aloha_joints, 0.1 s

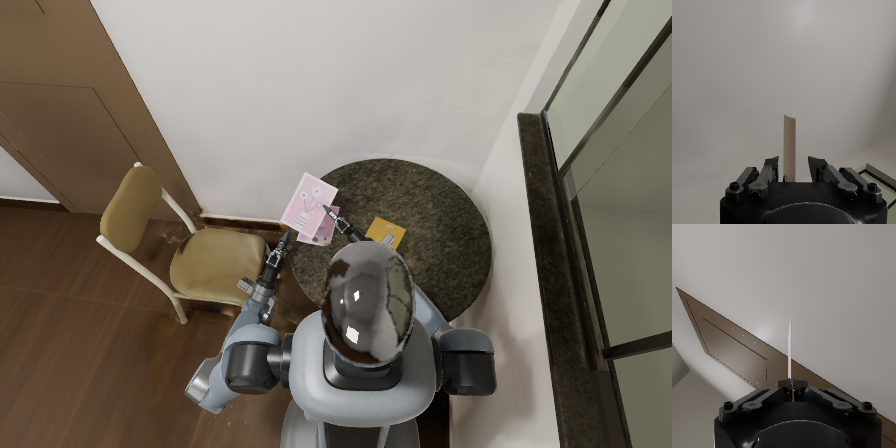R joints -46 74 -7 86 82 -2 -25, 558 96 206, 64 71 29, 54 -14 -83, 2. L joints 60 -61 -8 -65 -105 12 74, 489 226 135, 69 -40 60, -59 17 79, 33. Camera -180 35 1252, 54 2 -84, 2 -100 -1
[1.054, -1.067, -0.142, -1.128, -1.841, 0.206, 1.298, 0.32, -0.809, 1.288, -0.122, 1.498, 1.432, -0.029, -0.429, 0.02]

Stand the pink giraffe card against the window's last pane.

[1.057, -1.065, -0.145, -1.130, -1.840, 0.205, 1.297, 0.32, -0.793, 1.283, -0.105, 1.499, 1.402, -0.036, -0.414, 0.00]
